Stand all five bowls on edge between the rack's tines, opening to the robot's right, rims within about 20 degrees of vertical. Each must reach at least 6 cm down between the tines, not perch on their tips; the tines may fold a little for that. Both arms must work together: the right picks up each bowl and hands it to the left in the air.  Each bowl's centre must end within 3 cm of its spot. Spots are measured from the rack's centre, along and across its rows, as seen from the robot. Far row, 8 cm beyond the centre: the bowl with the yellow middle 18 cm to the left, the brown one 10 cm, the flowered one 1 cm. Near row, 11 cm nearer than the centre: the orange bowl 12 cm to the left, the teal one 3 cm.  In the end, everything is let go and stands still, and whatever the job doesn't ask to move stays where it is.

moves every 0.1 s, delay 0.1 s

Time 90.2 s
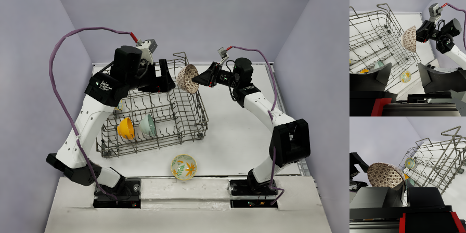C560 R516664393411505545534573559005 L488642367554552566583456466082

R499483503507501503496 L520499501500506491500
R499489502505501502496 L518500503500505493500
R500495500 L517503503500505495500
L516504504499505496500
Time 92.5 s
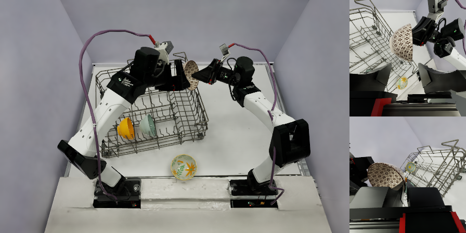C560 R516660394411500546533570564005 L502651374562550561578451461082

L509505518503498499500
L509506518503498499500
L507506515
L506507513
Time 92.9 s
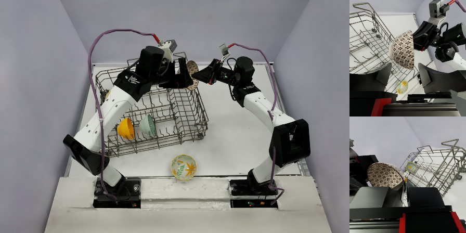C560 R516660394411500546533570564005 L505653379562549562578451461082

L504504511
L504503511
L504504510
L504505510
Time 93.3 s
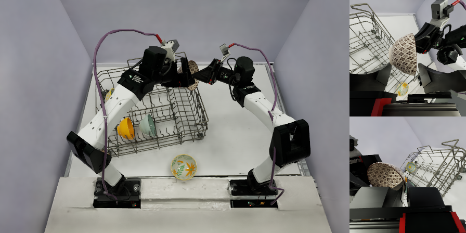C560 R516660394411500546533570564005 L507655381562548562578451461082

L504505510
L503504510
L502503508
L501501506
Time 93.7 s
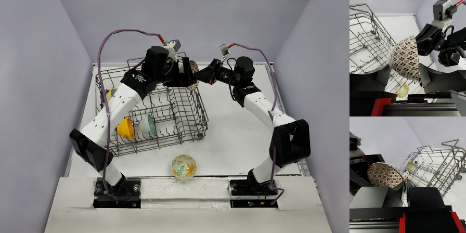C560 R516660394411500546533570564005 L509656383562548562578451461082

L499500504
L499499503
L499499503
L499499503
L499499502
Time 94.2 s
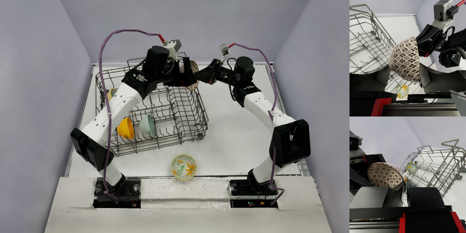C560 R516660394411500546533570564005 L509657384562548562578451461082

L499500502
hold
hold
hold
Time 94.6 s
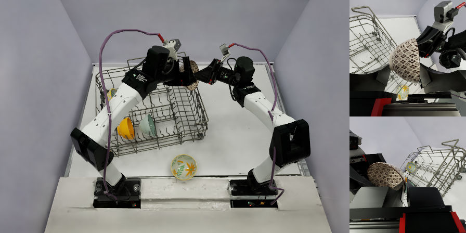C560 R516660394411500546533570564005 L509656385561548563578452461082

hold
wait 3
L500500499499500500460
L500500499500500500460
L500500499500500500460
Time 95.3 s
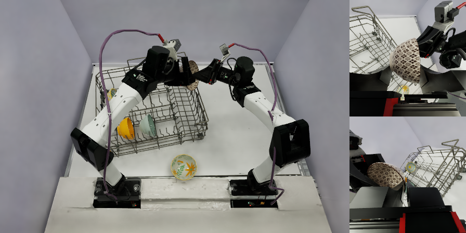C560 R516660394411500546533570564005 L508657385560548564579452462065

L503498497500502499460
L503498498500502499460
L502498498500501499460
R500500500500500500526 L502498497
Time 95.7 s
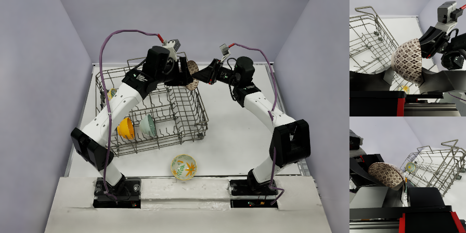C560 R516660394411500547533570564005 L508657386559549565580453463059

R500500500500500500526 L502498498
R500500500500500500523 L502498498
L500495500
R500502500 L498495502
